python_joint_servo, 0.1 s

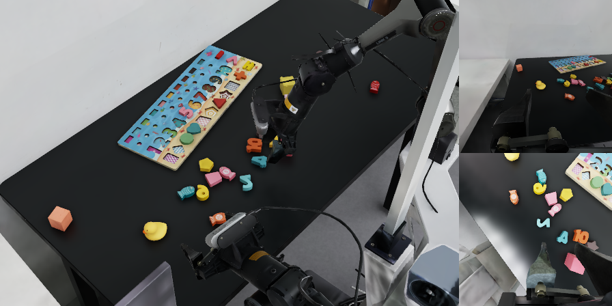R joints 46 96 -54 -1 29 -5, 258 -31 91, 24 28 -93, 76 -65 0, 53. L joints -7 -1 3 -3 19 2, 175 270 170, 94 -15 -31, -16 -99 -1, 100. Camera -267 723 1117, 43 -50 -75, -77 -64 -1
right.servo_j([0.797, 1.678, -0.944, -0.009, 0.509, -0.082])
right.gripper.move(0.053)
left.servo_j([-0.129, -0.024, 0.045, -0.059, 0.339, 0.039])
left.gripper.move(0.100)

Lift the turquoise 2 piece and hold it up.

right.servo_j([0.856, 1.890, -1.143, -0.009, 0.504, -0.067])
right.gripper.move(0.052)
